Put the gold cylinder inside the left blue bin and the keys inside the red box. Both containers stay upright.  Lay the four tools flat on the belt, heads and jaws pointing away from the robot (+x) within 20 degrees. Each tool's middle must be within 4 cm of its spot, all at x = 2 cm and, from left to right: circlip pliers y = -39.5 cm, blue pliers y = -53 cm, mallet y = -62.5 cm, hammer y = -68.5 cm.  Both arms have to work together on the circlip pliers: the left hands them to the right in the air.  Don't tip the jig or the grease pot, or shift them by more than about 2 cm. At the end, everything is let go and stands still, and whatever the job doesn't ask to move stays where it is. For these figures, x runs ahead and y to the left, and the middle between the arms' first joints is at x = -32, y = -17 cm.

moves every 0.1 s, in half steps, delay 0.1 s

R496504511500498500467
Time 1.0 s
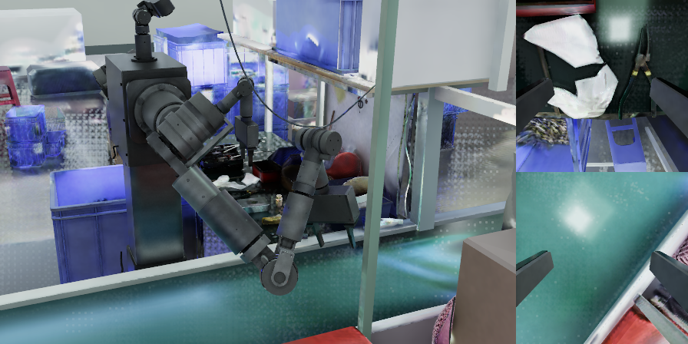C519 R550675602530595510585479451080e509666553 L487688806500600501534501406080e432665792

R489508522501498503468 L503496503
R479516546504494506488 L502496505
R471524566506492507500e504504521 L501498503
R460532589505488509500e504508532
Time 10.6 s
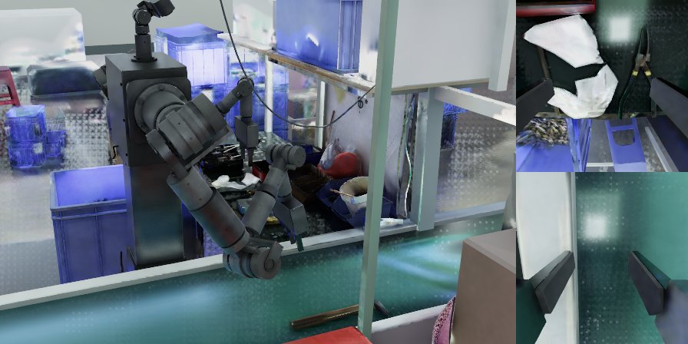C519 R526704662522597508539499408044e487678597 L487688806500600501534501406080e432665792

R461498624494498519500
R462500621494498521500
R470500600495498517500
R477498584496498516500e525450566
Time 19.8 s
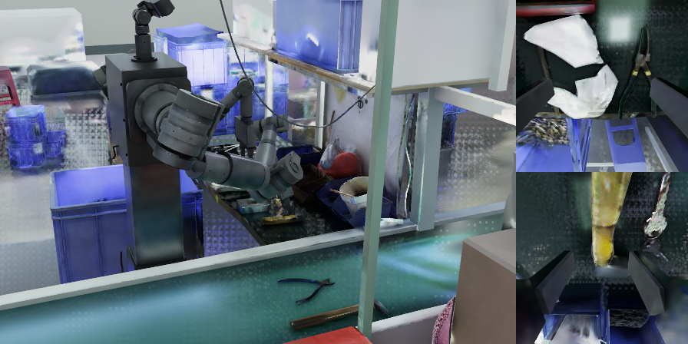C519 R523702722531595509471501596045e502648638 L487688806500600501534501406080e432665792

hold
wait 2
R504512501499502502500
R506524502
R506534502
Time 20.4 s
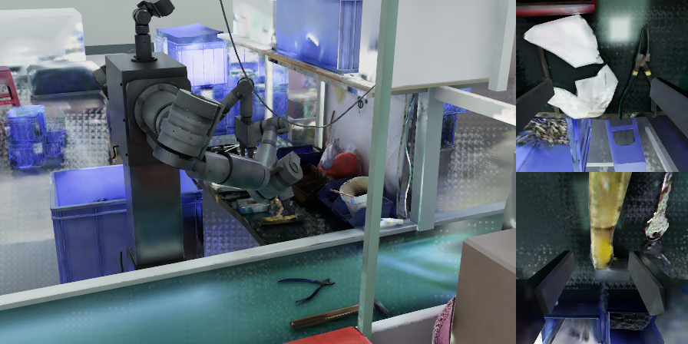C519 R524704723530595508472501596045e501648639 L487688806500600501534501406080e432665792

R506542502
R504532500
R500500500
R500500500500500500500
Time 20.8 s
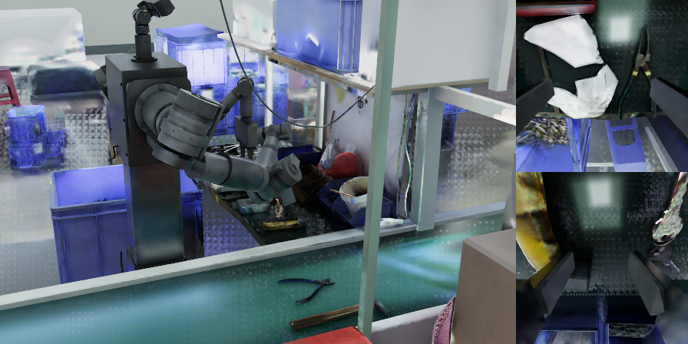C519 R525709723530595508472501596045e500649638 L487688806500600501534501406080e432665792

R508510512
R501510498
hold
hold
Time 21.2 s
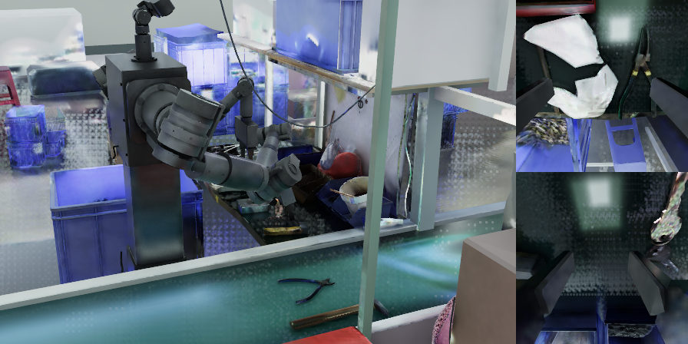C519 R525709724530595510471499596045e500649638 L487688806500600501534501406080e432665792

hold
R500486500
R498474499
R503470482497502514500
R506470464493504527500
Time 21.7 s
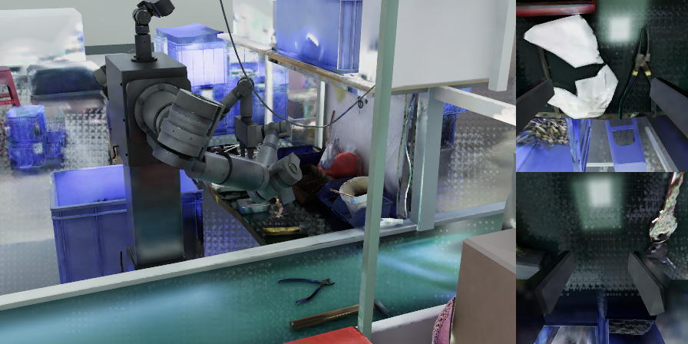C519 R524706723528596508471500596045e502648638 L487688806500600501534501406080e432665792

R515480441490508541500
R519494421485510552500
R522498425487510549500
R517498436489510543500
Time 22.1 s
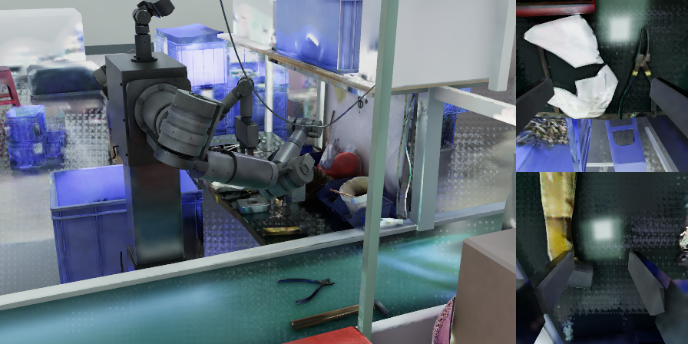C519 R526703709496600499476500597045e509644636 L487688806500600501534501406080e432665792

R513498458493506529500
R510500474495504517500
R504500489499502508500e497498501
R501498498e492504503
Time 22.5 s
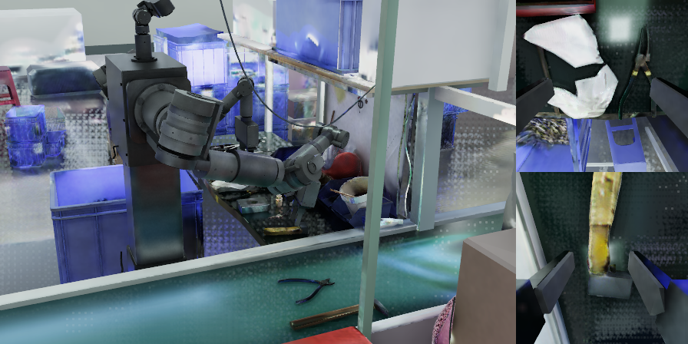C519 R528703701476597494479501598045e514641634 L487688806500600501534501406080e432665792

hold
hold
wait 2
R496512499
R494524498
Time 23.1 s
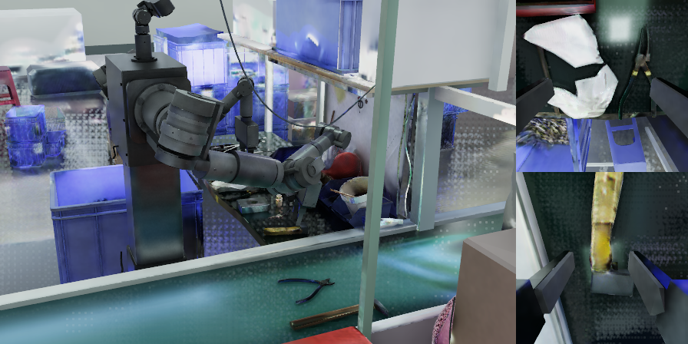C519 R528703701475597495480500598045e513642634 L487688806500600501534501406080e432665792

R490536498
R488542497500502500500
R491532496
R493520497
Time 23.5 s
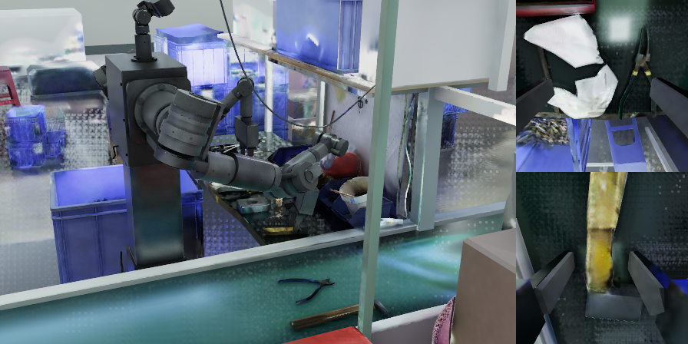C519 R526710701475597495480500598045e511645633 L487688806500600501534501406080e432665792

R496508499500500500460
R499502497498500499460
R500502500500500500476
R500500500500500500476
